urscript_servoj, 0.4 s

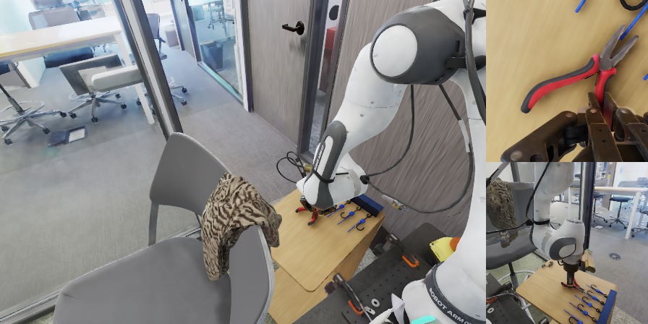R joints -9 35 3 -146 5 181 -135, 409 -35 47, 1 5 -100, -84 -53 -3, 11. Camera 70 435 840, 65 -35 -67, -54 -83 -9
servoj([-0.1588, 0.6132, 0.0514, -2.5500, 0.0918, 3.1588, -2.3589])
rq_move(224)

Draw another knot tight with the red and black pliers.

servoj([-0.1442, 0.5648, 0.0410, -2.5626, 0.1196, 3.1211, -2.3185])
rq_move(163)
